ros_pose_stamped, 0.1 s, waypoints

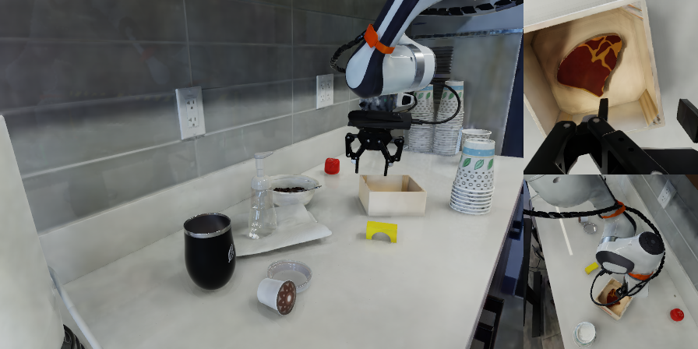R 578 -214 85, 7 -6 -100, 85 53 3, 68. Camera 67 528 368, 76 -57 -31, -61 -79 -4
pose: {position: {x: 0.5776, y: -0.2136, z: 0.0850}, orientation: {x: 0.486, y: 0.873, z: -0.008, w: 0.046}}
gripper: {position: 0.0678}

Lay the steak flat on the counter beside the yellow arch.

pose: {position: {x: 0.5407, y: -0.2204, z: 0.0861}, orientation: {x: 0.623, y: 0.782, z: -0.004, w: 0.011}}
gripper: {position: 0.0671}
